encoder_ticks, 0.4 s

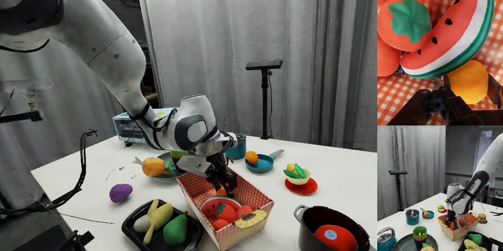R joints -9 36 -4 -116 -13 158 7, 603 -149 32, 7 -15 -99, 14 98 -14, 49. Camera 186 -465 464, 66 68 -31, 67 -72 -16
1946,2456,2006,732,1900,3842,2129,49

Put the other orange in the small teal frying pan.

1950,2447,2005,725,1901,3839,2132,9
